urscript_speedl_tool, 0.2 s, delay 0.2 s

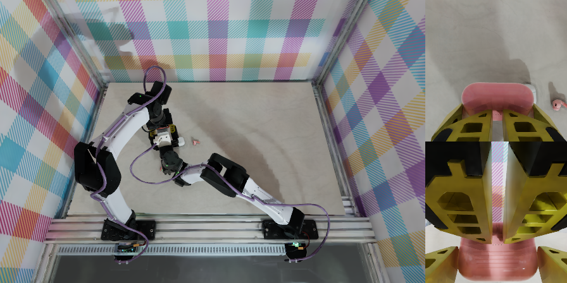R -221 813 539, -22 -19 96, 98 -3 22, 60. L -222 786 542, -9 92 37, 97 0 23, 7. Camera 942, -1 87 50, 100 1 0

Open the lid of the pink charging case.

speedl(in_tool([0.000, 0.000, 0.000, 0.00, 0.00, 0.00]), a=5) # right
rq_move(202) # right
speedl(in_tool([-0.001, 0.002, 0.002, -0.01, -0.04, 0.01]), a=5) # left
rq_move(236) # left
